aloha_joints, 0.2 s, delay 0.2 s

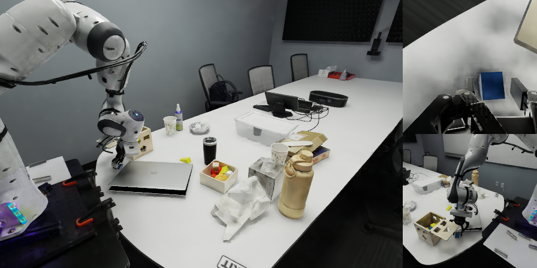R joints 2 56 28 -125 46 171 23, 360 319 29, -23 46 -86, 79 60 12, 49. Camera 128 -653 639, 56 70 -44, 77 -63 -1
[0.034, 0.972, 0.494, -2.183, 0.808, 2.984, 0.403, 0.56]

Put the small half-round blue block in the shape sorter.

[0.036, 0.976, 0.493, -2.179, 0.819, 2.988, 0.398, 0.56]
